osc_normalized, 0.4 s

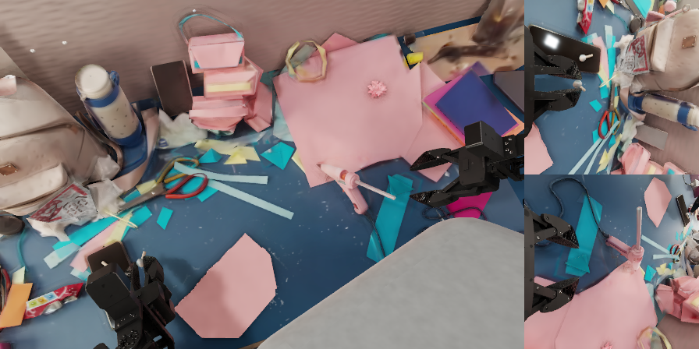R 342 -340 45, 27 55 -79, 90 -44 0, 57. L 344 239 69, 72 9 -69, 19 -98 8, 16. Camera 151 58 873, 34 -11 -93, -31 -95 0

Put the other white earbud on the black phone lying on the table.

[0.000, 0.000, 0.000, 0.000, 0.000, 0.000, -0.25, -0.268, 0.307, -0.054, 0.064, 0.166, 0.298, 0.75]
